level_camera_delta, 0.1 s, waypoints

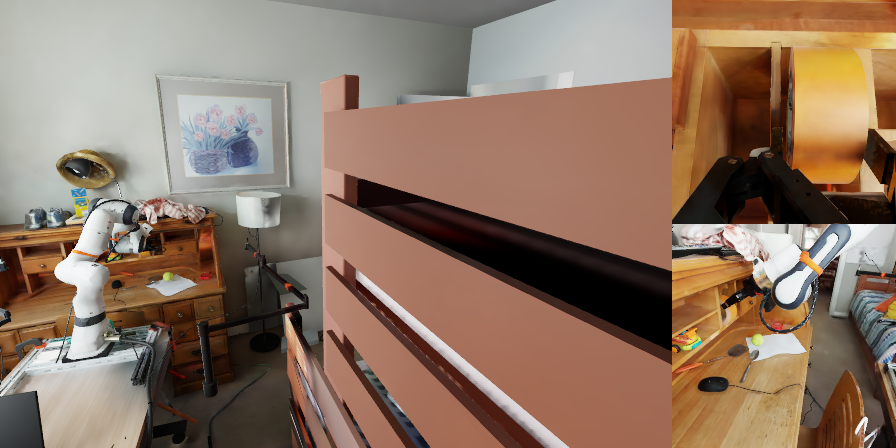R -1278 766 2160, -30 59 75, -93 0 -38, 62. Camera 1016, 0 28 96, 100 0 0

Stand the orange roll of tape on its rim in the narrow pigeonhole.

R515529465498500500499
